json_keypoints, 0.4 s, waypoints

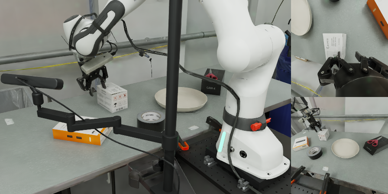R 644 183 91, 1 -28 -96, -8 96 -28, 63. Camera -486 691 601, 76 -51 -41, -56 -83 0
{"arm": {"points": [642.7, 216.6, 206.4, 647.4, 143.1, 103.0, 641.1, 222.1, 79.7]}}

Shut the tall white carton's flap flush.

{"arm": {"points": [639.0, 215.5, 199.6, 643.0, 146.3, 93.4, 637.6, 225.4, 73.2]}}
